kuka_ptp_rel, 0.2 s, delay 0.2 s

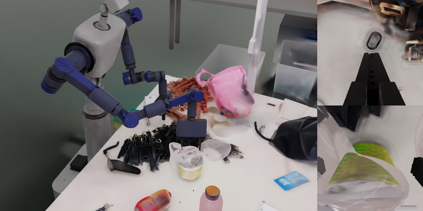R joints -20 94 45 -57 12 107 -73, 581 -180 93, 12 -35 -93, 95 32 0, 82. L joints 48 114 -43 -85 -2 116 -47, 348 61 56, 4 -2 -100, -9 -100 2, 0. Camera 903 -1535 1301, -28 77 -56, 94 34 0

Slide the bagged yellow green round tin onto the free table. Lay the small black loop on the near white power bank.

R: PTP_REL {A1 -0.73, A2 -1.02, A3 0.18, A4 0.38, A5 -0.09, A6 -1.48, A7 -0.61}
R: GRIP(81.8)
L: PTP_REL {A1 0.34, A2 -1.29, A3 1.15, A4 0.93, A5 -1.25, A6 -2.03, A7 -0.92}
